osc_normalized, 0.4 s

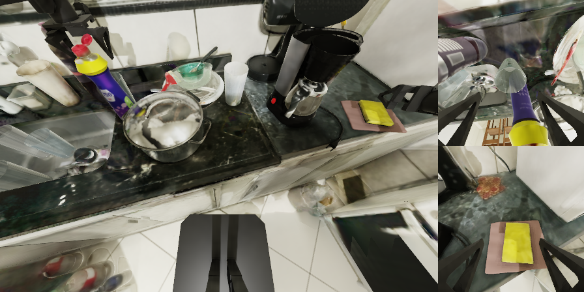R 579 -558 269, 81 -13 -57, -16 -99 0, 99. L 685 421 344, -5 -3 -100, 11 -99 2, 99. Base. Camera 217 24 579, 51 0 -86, 0 -100 0

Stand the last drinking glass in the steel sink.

[0.000, 0.000, 0.000, 0.000, 0.000, 0.000, -1.00, 0.008, 0.025, -0.055, 0.029, -0.015, 0.009, -1.00, 0.000, 0.000, 0.000]
